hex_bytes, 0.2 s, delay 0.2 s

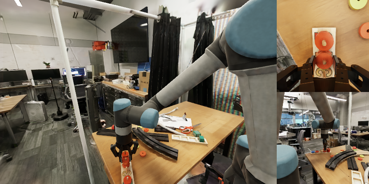R -76 457 454, 0 100 0, 98 0 19, 34. Camera 512, -1 25 97, 100 3 0

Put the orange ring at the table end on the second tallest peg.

7FF801823800800800BA5
